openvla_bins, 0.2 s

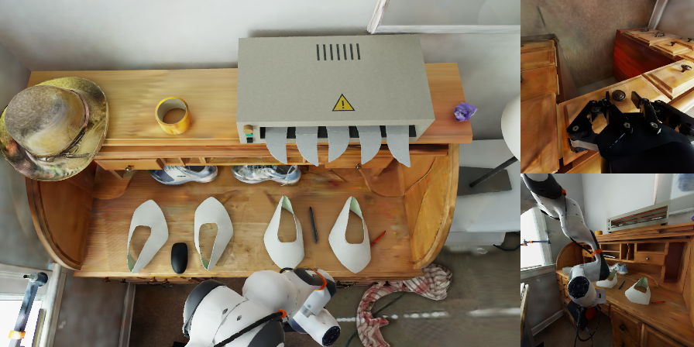R 78 402 1325, -37 -18 91, -91 -13 -39, 55. Camera 1435, -2 -34 -94

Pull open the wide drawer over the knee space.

128 128 128 128 128 129 42
